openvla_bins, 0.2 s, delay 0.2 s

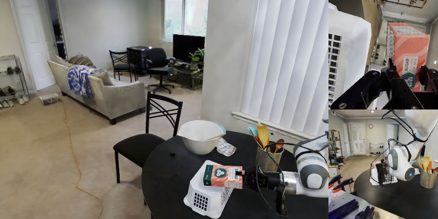R 334 302 969, -92 1 40, -22 -85 -47, 34. Camera 904, -1 -91 -41

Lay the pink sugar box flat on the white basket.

125 131 130 125 131 136 0
